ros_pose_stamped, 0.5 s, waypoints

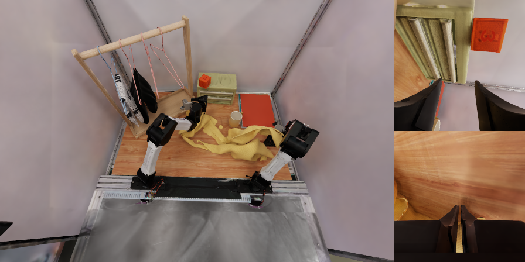R 271 -416 23, 28 45 -85, -14 -86 -50, 5. L 530 -19 161, 99 -13 -10, 10 -3 99, 54. Camera -195 11 954, 51 2 -86, 3 -100 -1
right_pose: {position: {x: 0.2712, y: -0.4161, z: 0.0228}, orientation: {x: -0.956, y: 0.101, z: -0.119, w: 0.247}}
right_gripper: {position: 0.0051}
left_pose: {position: {x: 0.5301, y: -0.0188, z: 0.1610}, orientation: {x: 0.561, y: 0.485, z: 0.448, w: 0.499}}
left_gripper: {position: 0.0539}

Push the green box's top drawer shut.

right_pose: {position: {x: 0.2698, y: -0.4160, z: 0.0194}, orientation: {x: -0.957, y: 0.101, z: -0.113, w: 0.248}}
right_gripper: {position: 0.0050}
left_pose: {position: {x: 0.5317, y: -0.0166, z: 0.1617}, orientation: {x: 0.559, y: 0.487, z: 0.452, w: 0.497}}
left_gripper: {position: 0.0544}
